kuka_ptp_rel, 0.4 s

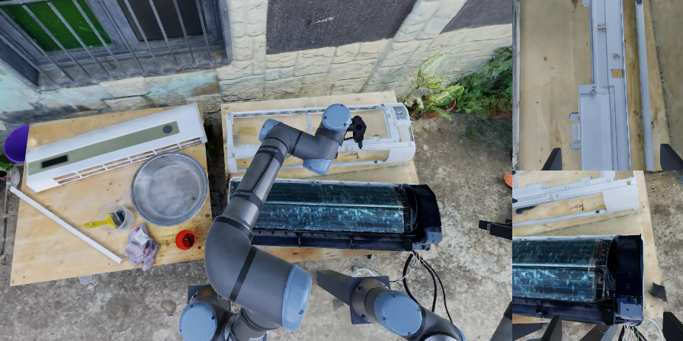R joints -123 -61 -106 -94 111 -28, 244 -504 411, 33 22 -92, -1 -97 -23, 87. L joints -117 -121 -80 -57 83 62, 584 -180 168, 14 -21 -97, -99 -1 -14, 87. Camera 214 119 1143, 27 -1 -96, -5 -100 0

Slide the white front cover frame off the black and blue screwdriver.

L: PTP_REL {A1 0.01, A2 0.24, A3 0.15, A4 -0.40, A5 0.00, A6 0.01}
L: GRIP(87.4)
